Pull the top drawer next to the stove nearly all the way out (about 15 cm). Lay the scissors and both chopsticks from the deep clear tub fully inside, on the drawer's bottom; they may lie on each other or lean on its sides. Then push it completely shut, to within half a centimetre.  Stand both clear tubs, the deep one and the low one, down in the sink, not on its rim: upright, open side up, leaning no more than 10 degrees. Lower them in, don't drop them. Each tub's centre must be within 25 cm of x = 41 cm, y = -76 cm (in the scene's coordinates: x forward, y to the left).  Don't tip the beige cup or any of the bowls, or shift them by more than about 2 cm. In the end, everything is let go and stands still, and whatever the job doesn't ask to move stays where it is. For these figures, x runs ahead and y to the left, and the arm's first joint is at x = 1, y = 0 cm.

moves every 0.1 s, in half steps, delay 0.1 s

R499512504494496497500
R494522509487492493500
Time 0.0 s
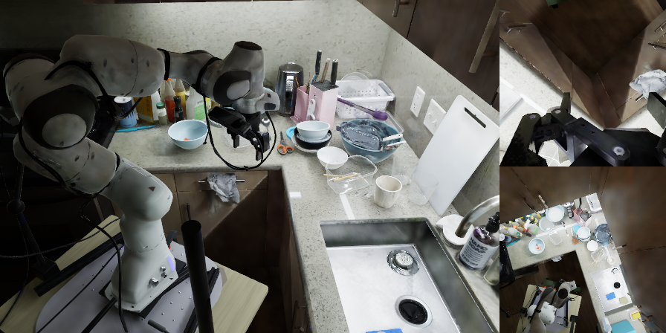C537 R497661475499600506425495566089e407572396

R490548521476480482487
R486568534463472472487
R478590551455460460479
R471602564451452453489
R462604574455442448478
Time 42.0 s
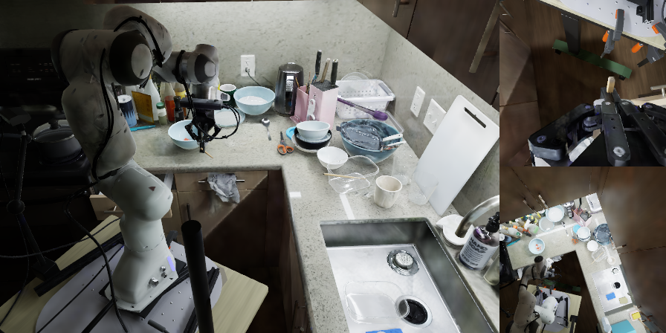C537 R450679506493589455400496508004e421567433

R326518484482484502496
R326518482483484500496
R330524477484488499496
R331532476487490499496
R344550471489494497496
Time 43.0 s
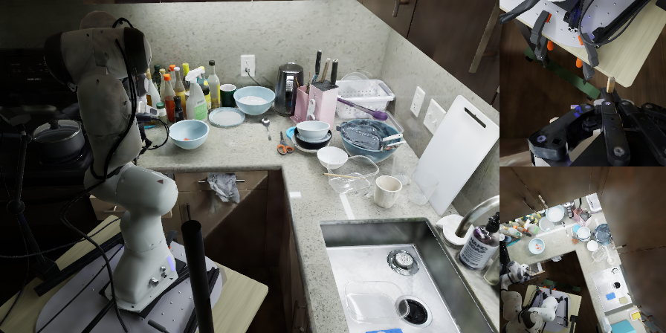C537 R394694504496585447401490493004e417569443

R489630545520506497496
R498628557527504495496
R500622564532504495496
R501618568538504495496
R500612569542504496496
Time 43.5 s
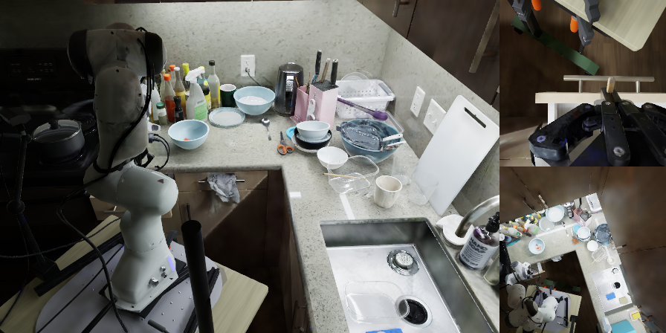C537 R391717515492592461401489495004e422574458

R497608569545504496496
R495602568547504498496
R493596565548504499496
R491590552548504499496
R489584543547504501496
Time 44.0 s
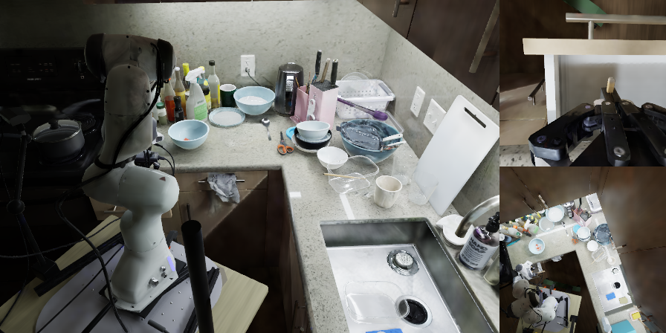C537 R392736530492599491400492494004e424581470

R486578526540504502496
R482574513535504504496
R482568505527502504496
R480562497521500504496
R482550493514500503496
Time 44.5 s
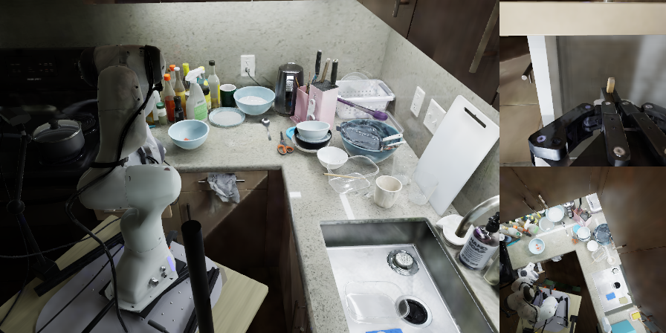C537 R392752537493598517400493494004e413592481

R484538493509500503496
R487522496506502503496
R487510499
R487504499501504504516
R486502497501502504516
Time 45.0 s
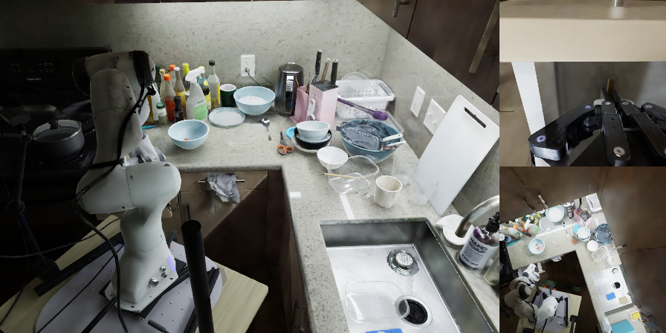C537 R392756537493598521400494493006e406597485

R486502495501502504514
R487502493500502503505
R489504492
R493502493
R496500496
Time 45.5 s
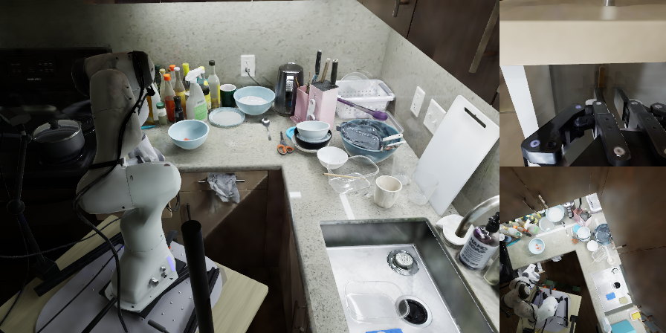C537 R390757537492597521400493494021e406597485

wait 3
R501490496
R501480493
R501462487493498502500
R503442483489498500500
R509416476479498499500
R519394474474500495500
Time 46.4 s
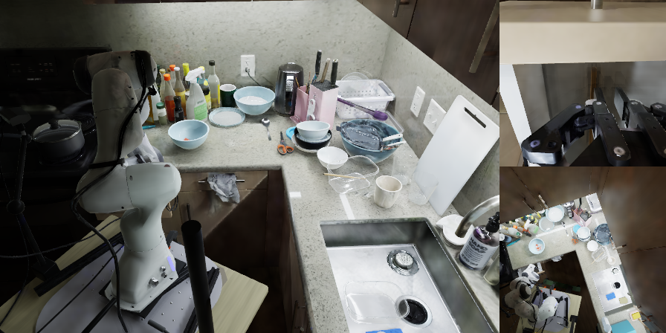C537 R388755536490598519401491494021e409595483

R531366477474498492500
R542348477476494491500
R559332479481492488500
R569322480486492489500
R592322486491490489500
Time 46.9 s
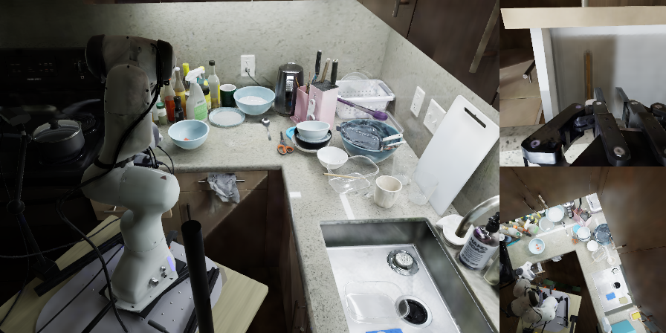C537 R391729537491599505400491497021e424579465

R609326491496488490500
R634346499500486492500
R650366506501484493500
R663398516503484494505
R672422527503484497505
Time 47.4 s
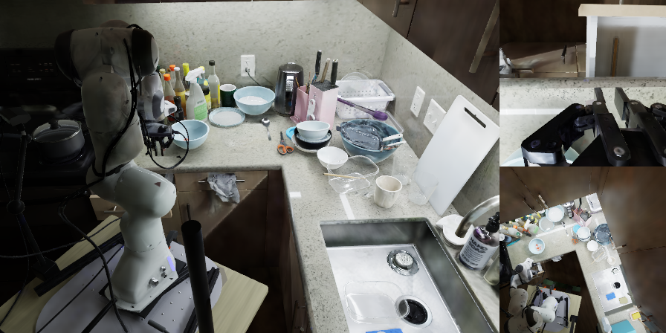C537 R415702541496600506400497493022e421569444

R676448537503484500500
R678466544503484503500
R679482548503482506500
R679492554503482506500
R679500559503482506500
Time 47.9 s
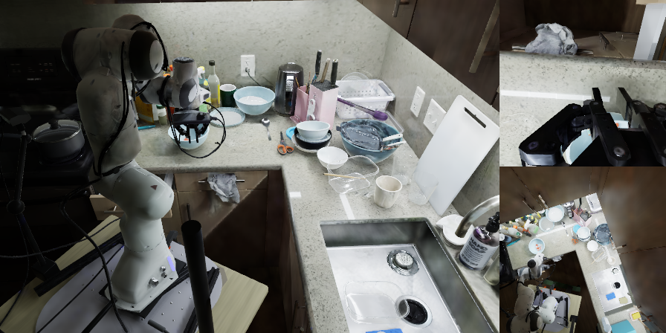C537 R450695549497599513401499487026e427569444

R681504563501480504500
R682508565503480503500
R684508566503480503500
R684514566504480504500
R685516568503480506500
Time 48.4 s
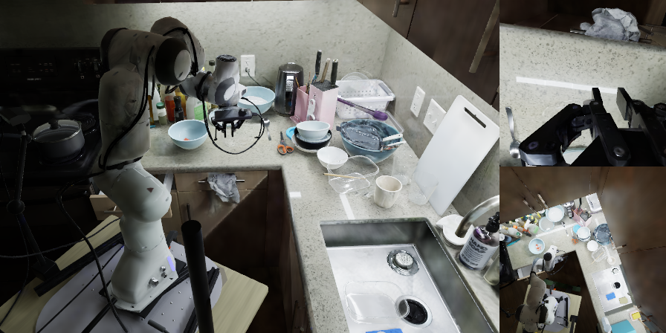C537 R485695559497598518402500480026e443576454

R684532569503480506500
R681544569504482504500
R669570566501482504500
R657592562501484504500
R628600554500486503500
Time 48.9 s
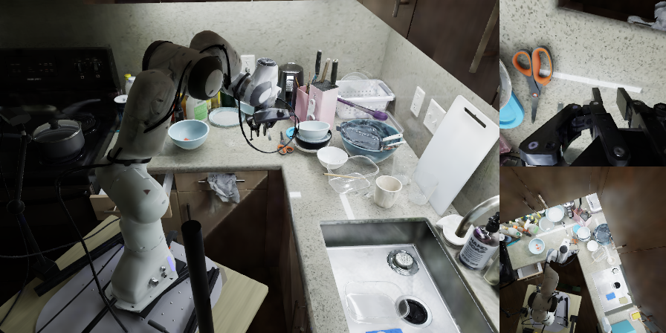C537 R514702568495598521403501475026e459588464

R605600546500488503500
R571576536499490504500
R547550526500490503500
R529522516499492501500
R517502508499492501500
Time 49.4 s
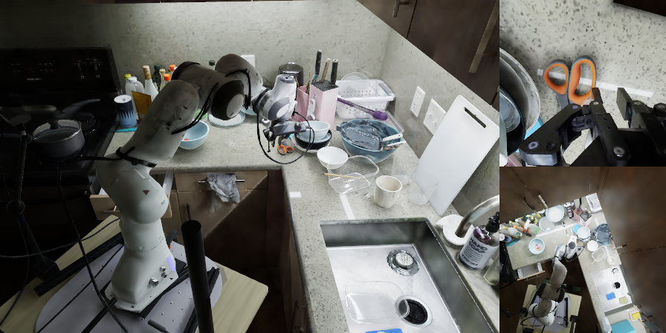C537 R529719574494597522404500473026e471604472

R511492503499492501500
R508490500497492503500
R506492497496492501500
R506494497496492501500
R506496497499492501500
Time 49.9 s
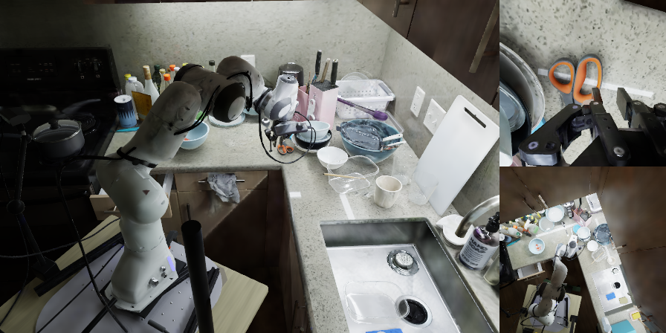C537 R530719575494597521404500472026e472606473

R504500499
R504502499
hold
hold
hold
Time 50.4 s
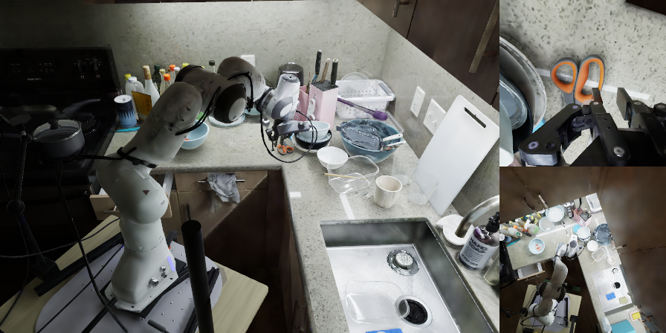C537 R531719575493598520405499469026e472607473

hold
hold
R497498500
R497498500
hold
R497498500
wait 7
R499506499
R500512497
R500524497500502500500
R500536497
R500546497
R501552499
R506548503
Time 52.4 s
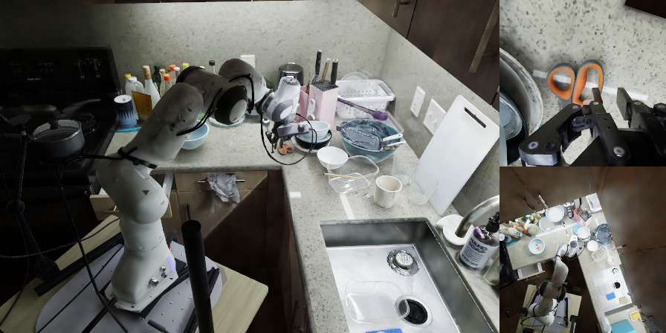C537 R530722574491598520405498469026e473609474

R509540506
R510530507
R511522508503502494500
R511514508503502494500
R511510508503502494500
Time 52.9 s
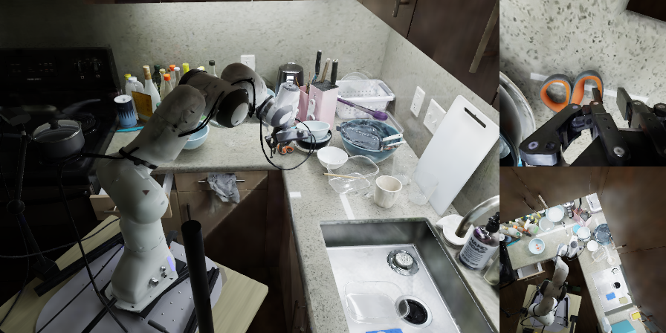C537 R530727574490598519405497470026e474611475

R511510508503502494500
R511510508503502494500
R511510508503502494475
R510510507501500496475
R507510504500500497478
R504506501500500497489
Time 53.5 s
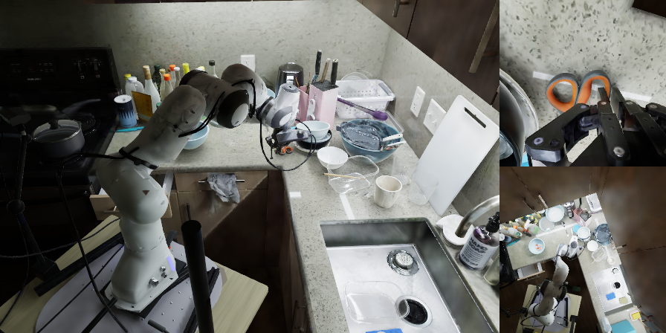C537 R531728575492597521405498470009e474612475

R504504501500500497495
R504504501499500499495
R499500499499500499495
R493496496
R479480490
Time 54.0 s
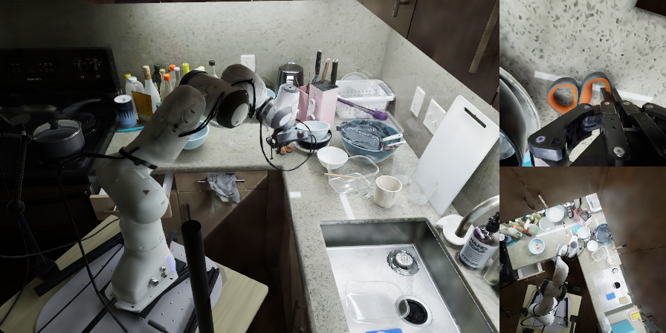C537 R531728575493597521405499470006e474611475

R466464486
R447428471
R431394456
R424372443
R420362433
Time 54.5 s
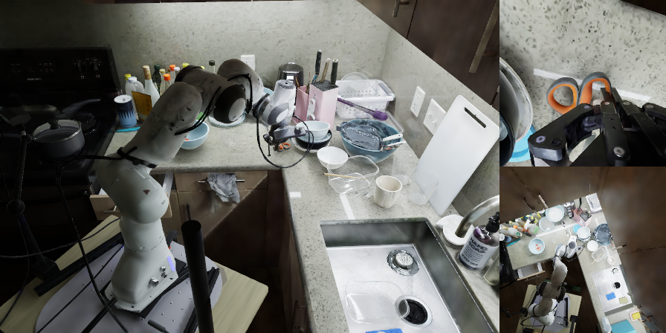C537 R527722575494598521405500469006e471606473

R427384432
R435408435496504504495
R448444444494504506495
R458468454496504507495
R467484462496502507495
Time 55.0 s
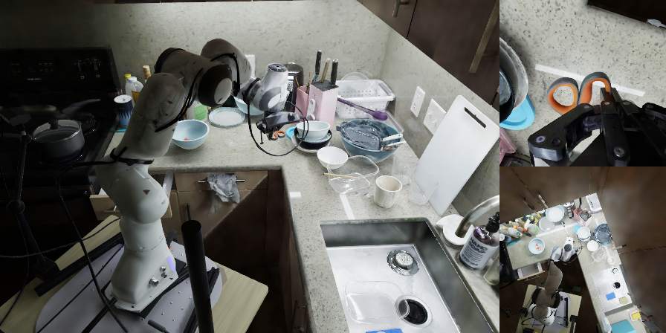C537 R521705570496597522405503469006e463592467

R471488469496502507495
R474486475497502506495
R477484478497502506495
R480482481497502506495
R484486485
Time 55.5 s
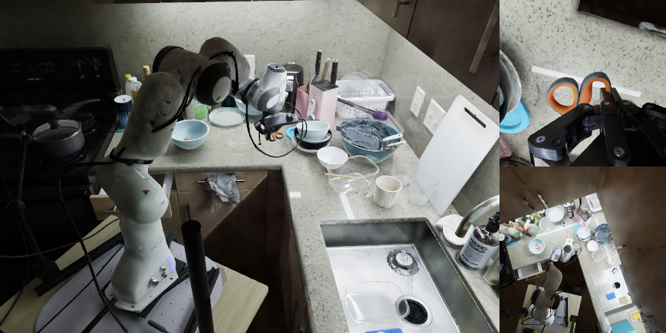C537 R518704567494598521405500470006e462590465

R490490490
R496498496
hold
R503506503
R504504504
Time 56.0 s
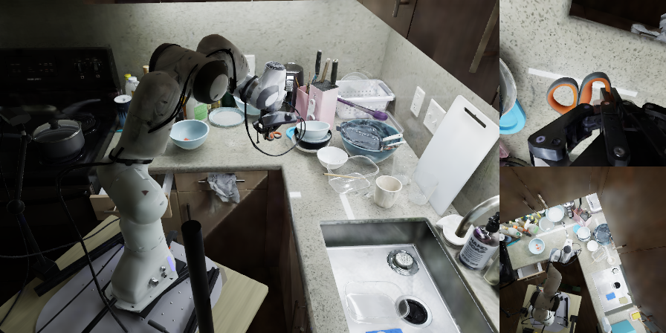C537 R516703565493598520405499470006e461588463

R504504504
R503504506
R503502506
R503504506
R503502506
R503502506
R503502506
R503502506
R503502506
R504500507
R503500506
R501500504
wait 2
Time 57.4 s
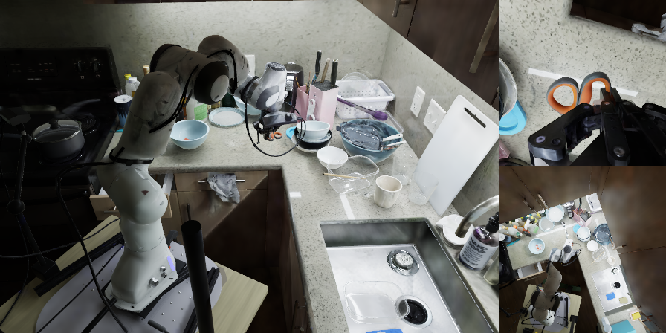C537 R517703565493598520405499470006e461589463

hold
R486496497
R470492496499502499495
R433482488493506499495
R401472476489510497495
R361458460483514495495
R338446443477516492495
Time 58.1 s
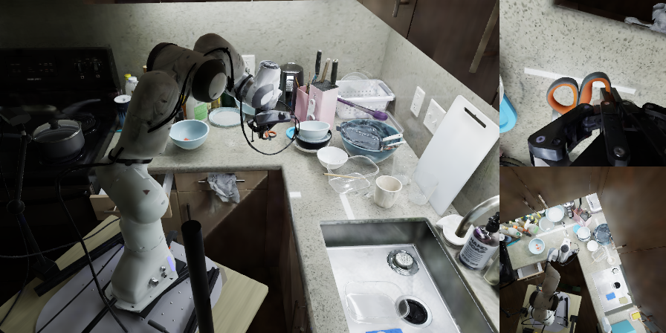C537 R508703568492598519404497473006e458587464

R325440431476516491495
R325438422474516489495
R329440418474518489495
R335442418474518489495
R339448419476518491495
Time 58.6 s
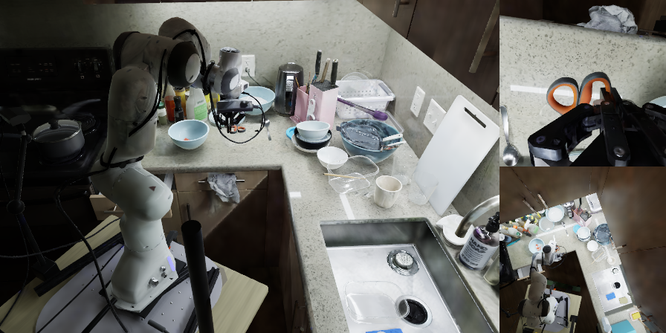C537 R474693564494600506402495483006e442577459

R343450421477518489495
R350460411477514489495
R354466403474512489495
R361478388473508491495
R365486378474504492495
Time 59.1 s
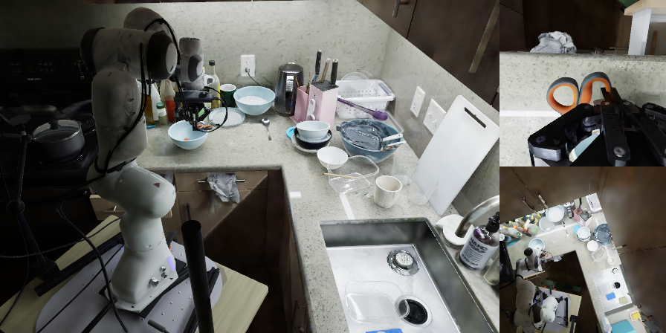C537 R438685552496599489400495493006e428571450

R368492372474502495495
R366494368474502495495
R368498366476502496495
R369502368476502496495
R372516371479502496495
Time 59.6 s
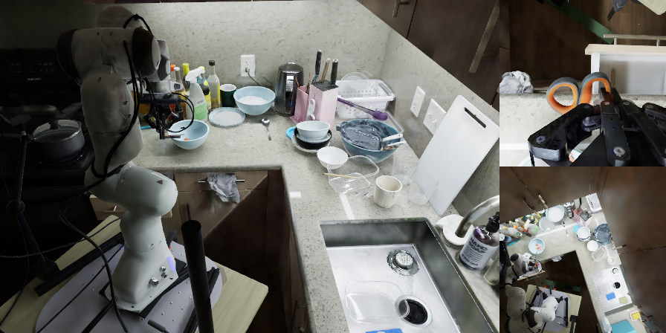C537 R409685533496596472400494493006e420569444

R376528375480502495495
R382548377483502495495
R385560380484504496495
R392576390489504497495
R398590404493504496495
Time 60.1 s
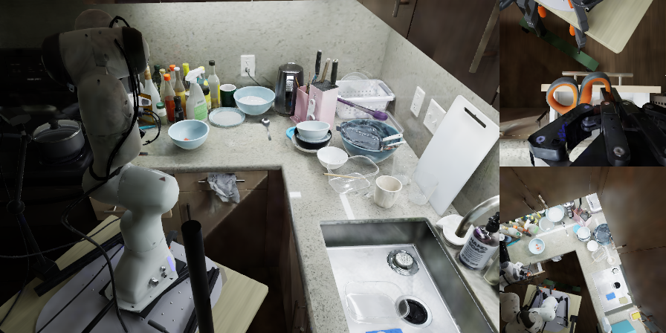C537 R385691515496592461401492493006e416569442

R408608425
R416622441
R433628471
R450630497501504499495
R474624536507502498495
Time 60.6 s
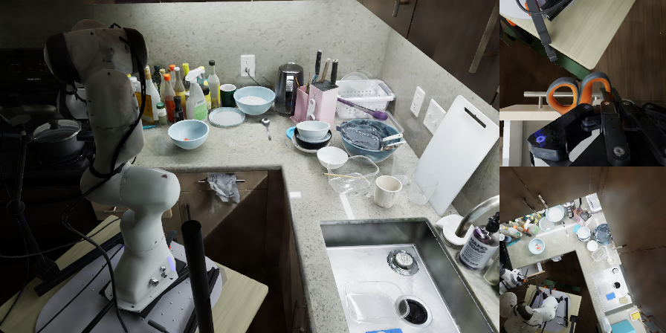C537 R366709503496591459400493494006e414572451

R485616564510502498495
R493604591513502498495
R496594605517502500495
R496590608523502500495
R496588602528502500495
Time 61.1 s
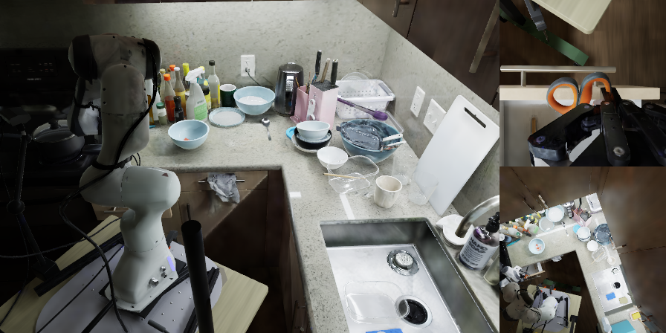C537 R363729518494594468400492495006e415583471

R496584588538502498495
R497580575544502498495
R498572554547502498495
R501566534549500498495
R503564514548500499495
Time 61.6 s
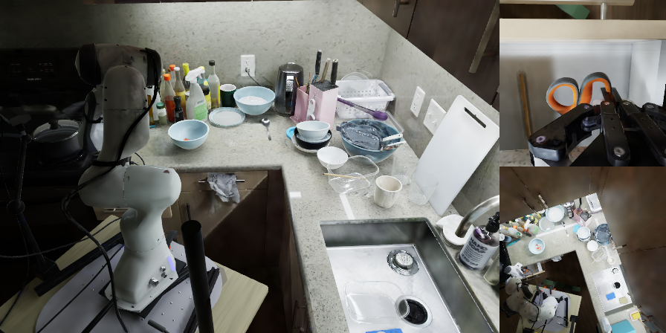C537 R362743533493599490400493496006e411591480

R504562501545500499495
R504556493535500501495
R503550491527500501495
R503536494520500503495
R506526494516498501495
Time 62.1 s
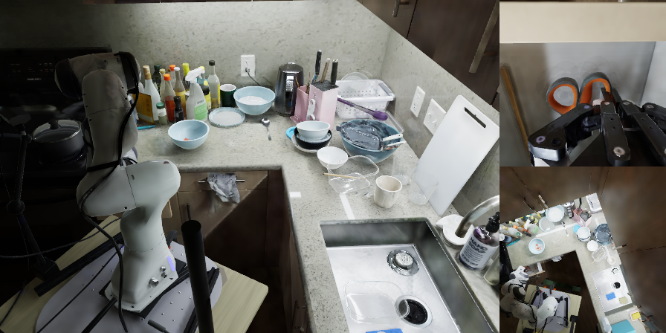C537 R361755536494599515400494495006e396597481

R507512493510498501495
R507502493
R507496493501498501514
R507494493501498501510
R507494493501498501509
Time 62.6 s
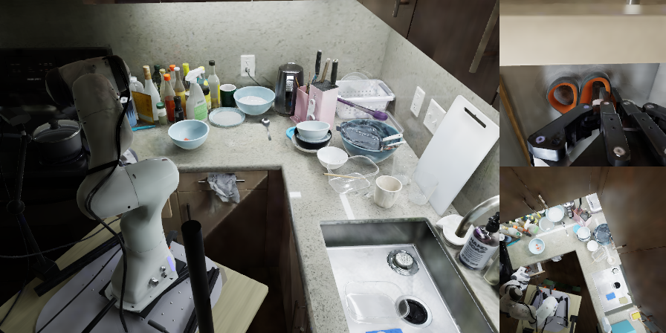C537 R361759536494598519400495495012e389600480

R507494493
R507494493
R505496489
R504496490
R503496491
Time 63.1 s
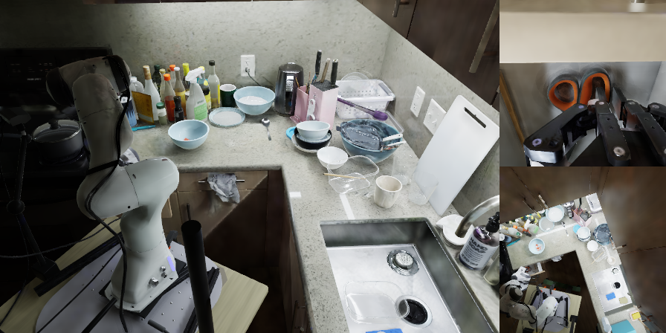C537 R362759536493598520400494494016e389600480

R503494494
R500494497
R500494500
R500494500
hold
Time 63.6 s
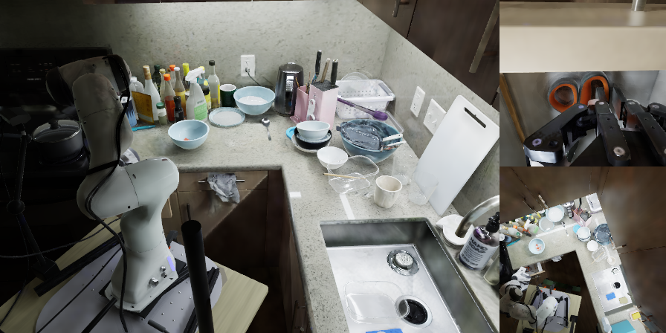C537 R362758535493598519400494494016e389600480

hold
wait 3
R501492499
R501484496
R501464490494500500500
R503448486490500499500
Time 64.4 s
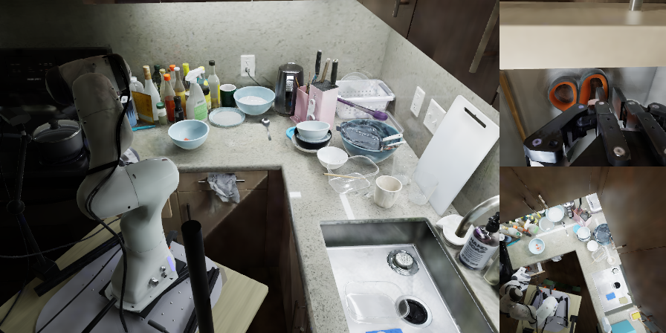C537 R362757535493598520400494494016e391598479

R504422482482500499500
R510402481477498500500
R521374487476496499500
R531356488477496498500
R546338487482496496500
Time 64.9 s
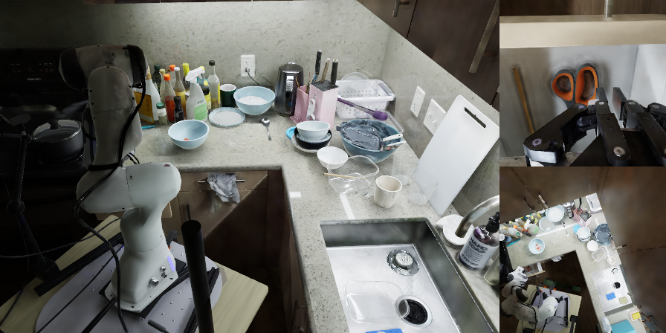C537 R362743533493599509400493497016e405588475

R553324482484498496500
R576324476489502497500
R596326473491508497500
R623342468496512499506
R639354465497516500506
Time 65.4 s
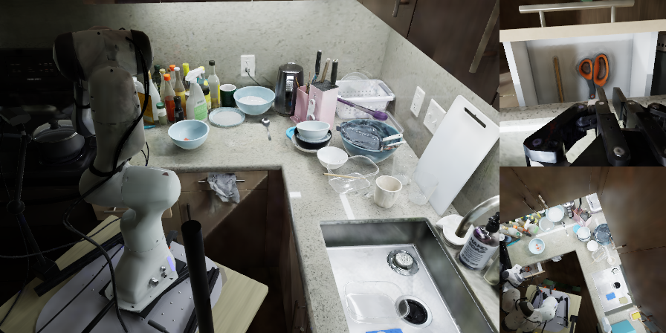C537 R374713532495600501400495503017e415572452

R654378462497520500507
R665398462497522503500
R675424463496524504505
R678444466497526506500
R679462467497526506505
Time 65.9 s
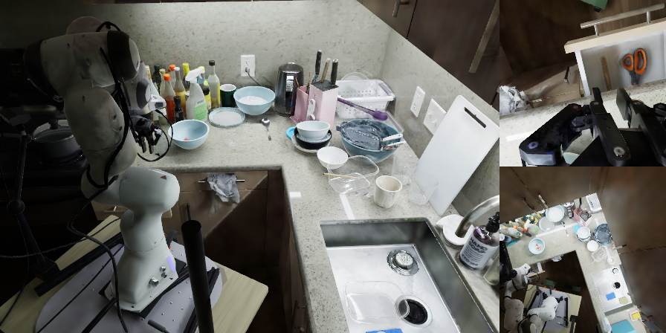C537 R406692527497600499402498520026e415567426

R678474469496526507500
R681482472496526507505
R685488473496526504500
R688492476496526504500
R688494479496526504500
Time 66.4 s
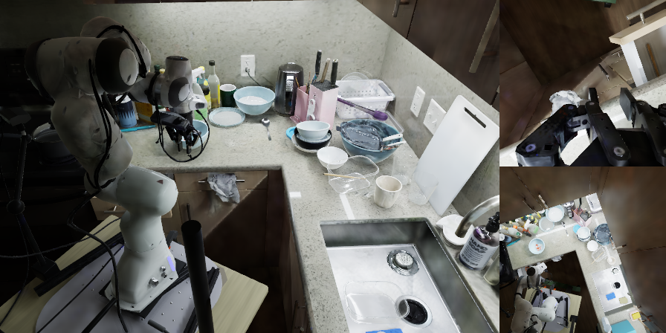C537 R442689520495600498409496542033e417567420

R691494484494526506500
R694496490493526504500
R698500494492526506500
R701504497492526506500
R704506499492526506500
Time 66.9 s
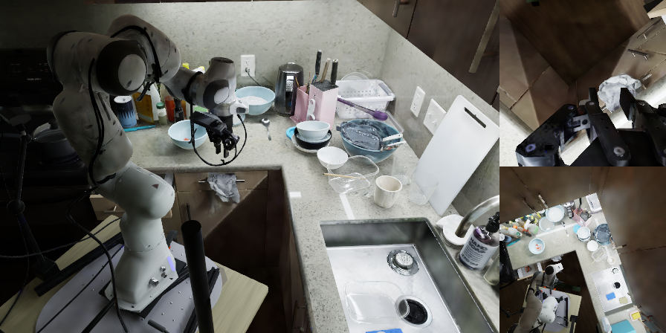C537 R478687513494600498421497561033e423566425

R706508499492526506500
R709510499493526507500
R711512498493526507500
R714514498493526507500
R715516499493526507500
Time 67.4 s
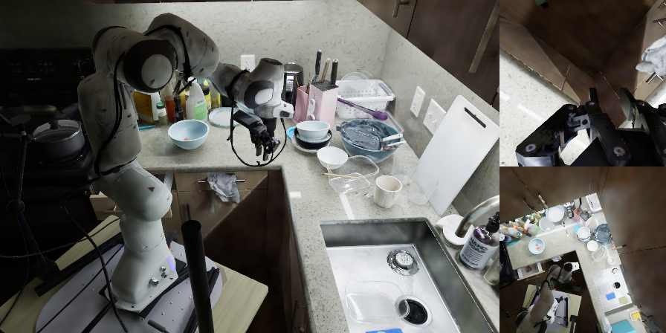C537 R514687507493600497437498577033e438569438

R715520502494524509500
R714522504497522509500
R708528506497518509500
R704532508500512508500
R674538513500506508500
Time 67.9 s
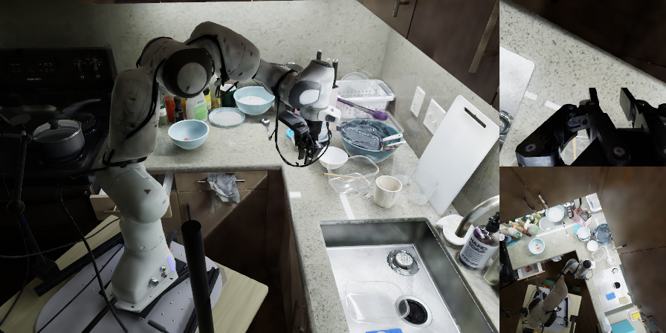C537 R555687501493600494454502589033e459581450

R647542517503502508500
R602542521503498508500
R567538523504494507500
R539528523504494507500
R522520524506492508500
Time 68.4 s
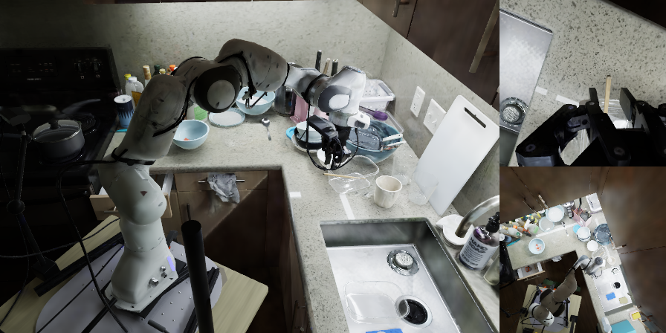C537 R572692500492599493457503590033e472592456

R514514520507494507500
R513512518507494507500
R510514515507494507500
R509516514507494507500
R511514511506494506500
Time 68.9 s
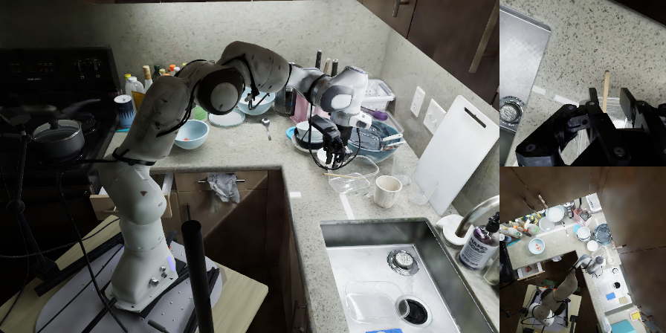C537 R573692501490599493457502590033e474594457

R510510510503496503500
R507502510
R503496508
R499494507
R497494503
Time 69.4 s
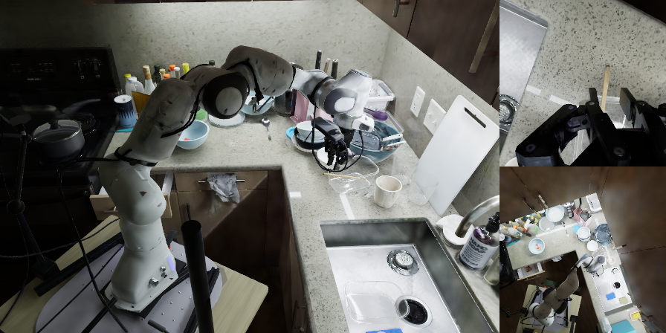C537 R574694503489599495454499589033e476597458

R496498499
R497500497
R496500496
R496500496
R497500497
R496500499
R496500499
R496500499
R497500497
R496500496
R497500497
R497498497
R497498497
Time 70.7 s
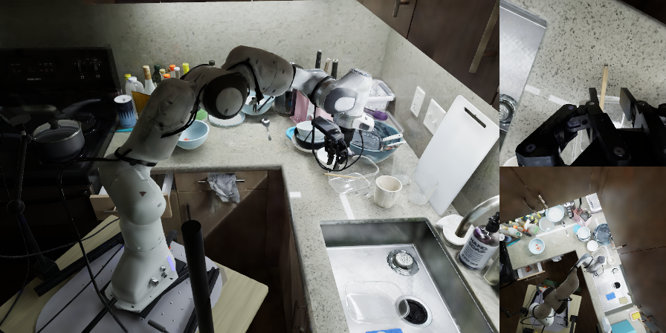C537 R574694503488599495454499589033e476597458

R499496499
hold
hold
hold
hold
hold
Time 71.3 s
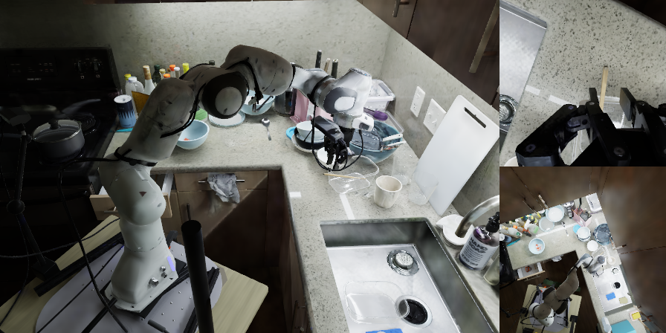C537 R574693503488599495454499589033e476597458

hold
R500510500
R500516500
R500532500
R500546503500498497500
R503554503
R503560503
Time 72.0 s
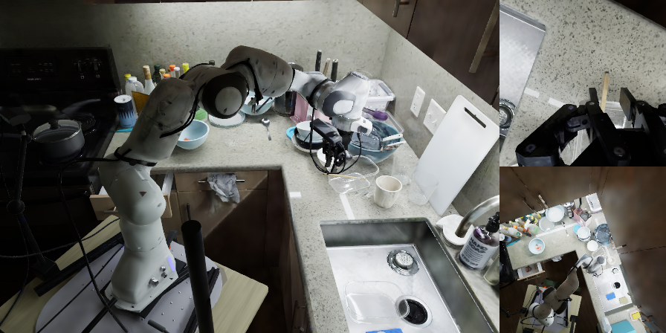C537 R572698502487599495455499589033e476597458

R509550503
R510540504
R513528504
R514518505
R516514507501498496467
